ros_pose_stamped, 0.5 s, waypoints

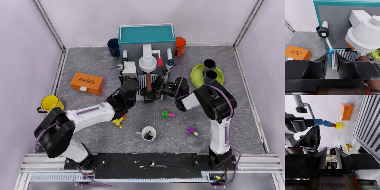R 316 30 140, 24 97 0, -1 0 -100, 32. L 369 90 205, 99 3 -15, 3 -100 2, 26. Camera -162 11 952, 49 3 -87, 1 -100 -2
right_pose: {position: {x: 0.3162, y: 0.0299, z: 0.1396}, orientation: {x: -0.701, y: 0.089, z: -0.084, w: 0.703}}
right_gripper: {position: 0.0322}
left_pose: {position: {x: 0.3686, y: 0.0901, z: 0.2054}, orientation: {x: -0.758, y: -0.017, z: -0.652, w: 0.002}}
left_gripper: {position: 0.0262}

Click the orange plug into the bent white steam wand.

right_pose: {position: {x: 0.3163, y: 0.0298, z: 0.1399}, orientation: {x: -0.700, y: 0.088, z: -0.085, w: 0.703}}
right_gripper: {position: 0.0324}
left_pose: {position: {x: 0.3668, y: 0.0896, z: 0.2005}, orientation: {x: -0.761, y: -0.014, z: -0.649, w: 0.007}}
left_gripper: {position: 0.0257}
